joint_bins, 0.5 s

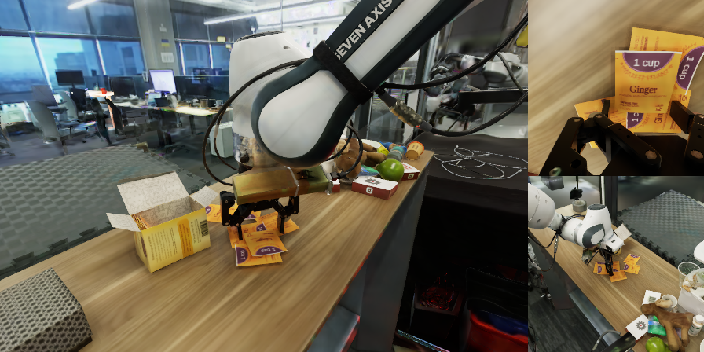R joints 6 32 0 -104 -10 142 49, 677 56 8, 11 -8 -99, 59 81 0, 74. Camera 383 391 313, 59 -71 -38, -78 -63 -3

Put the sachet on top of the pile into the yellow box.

132 115 125 116 119 136 132 59
